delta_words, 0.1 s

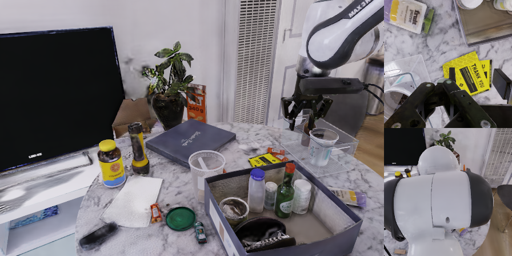R 321 361 702, 0 100 5, -100 0 0, 52. Camera 596, -1 45 89, 100 3 0

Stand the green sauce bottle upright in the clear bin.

R left 37 up 7 near 72 tipaway 1 cw 4 open 1
